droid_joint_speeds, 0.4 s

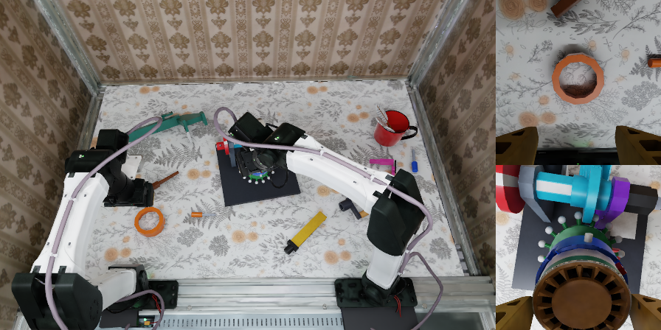R joints 47 103 91 -55 15 27, 308 -13 174, 44 11 -89, 32 -95 4, 64. L joints -4 67 62 -76 -1 0, 201 303 165, 14 1 -99, -1 -100 -1, 51. Camera -161 0 965, 50 2 -87, 0 -100 -2

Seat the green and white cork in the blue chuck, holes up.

[-0.01, 0.04, -0.04, 0.03, 0.00, 0.00, 0.33, 0.00, 0.00, 0.00, 0.00, 0.00, 0.00, 0.46]
